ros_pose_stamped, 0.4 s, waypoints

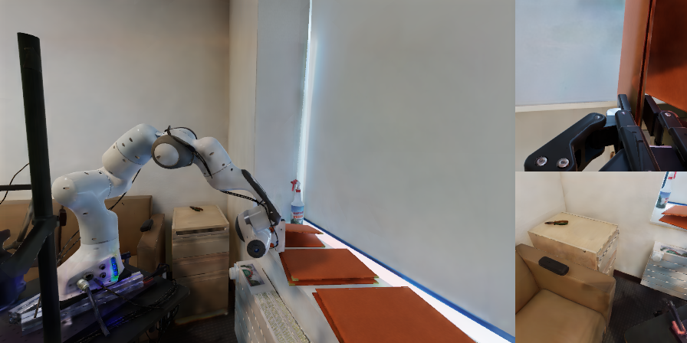R 588 -364 133, 91 38 -17, -17 -4 -98, 16. Camera -348 -858 546, 86 50 -11, 51 -86 3
pose: {position: {x: 0.5885, y: -0.3637, z: 0.1331}, orientation: {x: -0.631, y: 0.433, z: -0.350, w: 0.540}}
gripper: {position: 0.0156}

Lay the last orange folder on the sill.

pose: {position: {x: 0.5978, y: -0.3671, z: 0.1259}, orientation: {x: -0.635, y: 0.441, z: -0.350, w: 0.529}}
gripper: {position: 0.0000}
